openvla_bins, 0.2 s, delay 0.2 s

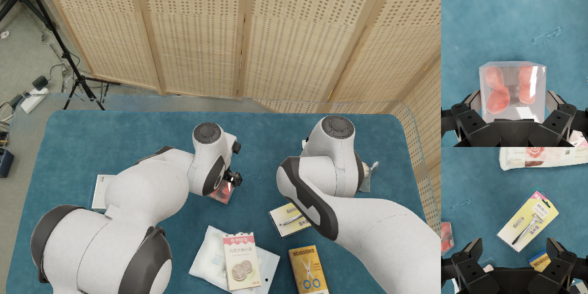R 249 104 1040, -1 45 89, 90 39 -19, 85. L 3 107 1153, 11 44 89, 90 34 -27, 85. Camera 1179, 1 -45 -89

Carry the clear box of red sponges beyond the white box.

128 128 128 128 128 128 255 129 129 131 124 121 131 255
